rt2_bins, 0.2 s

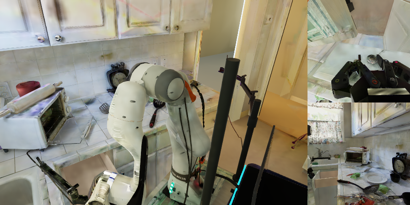R 160 343 -138, 35 -39 -85, 35 90 -27, 51. Camera -324 661 721, 54 -70 -47, -79 -61 0

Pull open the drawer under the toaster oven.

0 128 128 128 128 128 128 107
